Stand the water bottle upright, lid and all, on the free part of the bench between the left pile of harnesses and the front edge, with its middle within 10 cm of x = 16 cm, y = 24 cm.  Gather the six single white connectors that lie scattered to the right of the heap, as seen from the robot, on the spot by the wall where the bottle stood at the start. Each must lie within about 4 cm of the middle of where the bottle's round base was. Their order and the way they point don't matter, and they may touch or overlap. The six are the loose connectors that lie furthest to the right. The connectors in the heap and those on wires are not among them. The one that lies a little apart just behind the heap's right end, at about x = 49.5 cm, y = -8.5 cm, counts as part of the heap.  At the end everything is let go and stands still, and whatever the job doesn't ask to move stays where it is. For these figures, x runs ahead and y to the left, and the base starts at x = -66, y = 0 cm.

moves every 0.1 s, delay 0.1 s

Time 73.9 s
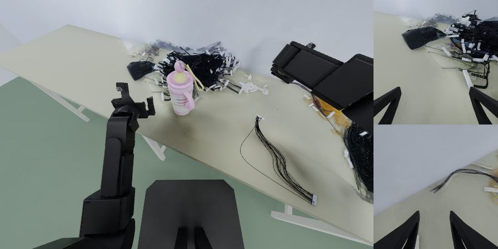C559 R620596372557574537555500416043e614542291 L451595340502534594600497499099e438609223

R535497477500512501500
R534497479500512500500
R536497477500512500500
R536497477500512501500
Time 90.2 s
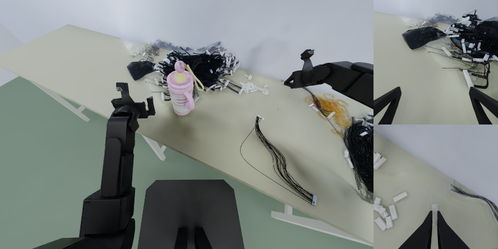C559 R620600368496579561599497510006e634534268 L451595340501534594600497499099e438609223

R472493516503507502500
R464492519504506502500
R472490522504513501500
R472490519503507502500
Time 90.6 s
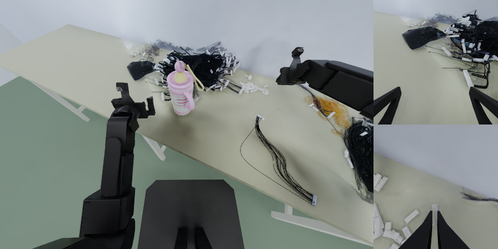C559 R613601374508578562599497490006e629538275 L451595340502534594600497499099e438609223

R466489521504506501500
R475485525505513500500
R475485523505507501500
R474486523505507501500
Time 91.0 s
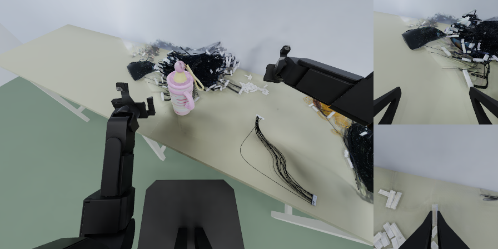C559 R601602380516577561597498476006e621543284 L451595340502534594600497499099e438609223

R485487521504512500500
R483486522504511500500
R483491519504507501500
R491497515503505501500
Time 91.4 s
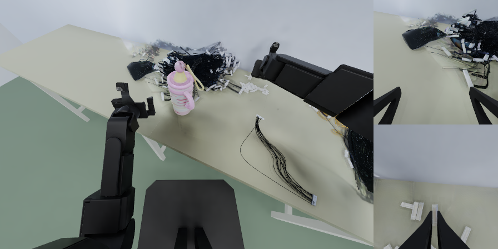C559 R592602386525576560593499463006e611546292 L451595340501534594600497499099e438609223

R500500511502505500500
R502498507502503500500
R502497505
R503499504
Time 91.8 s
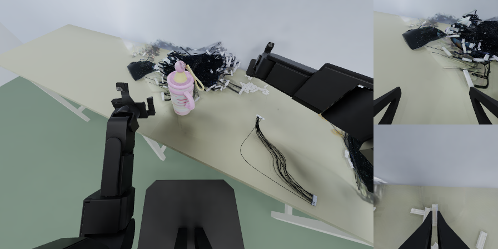C559 R590603389527574561591500459006e606548295 L451595340502534594600497499099e438609223

R502503503
R500505502
R500504502
R501503502
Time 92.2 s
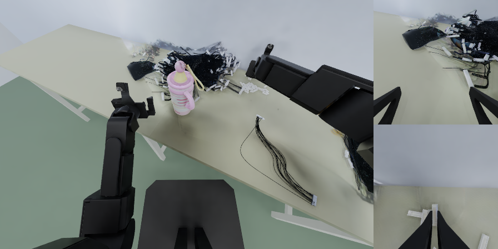C559 R591605389528574561591499459006e606549295 L451595340502534594600497499099e438609223

R502500502
R501498502
R500496503
R500496503
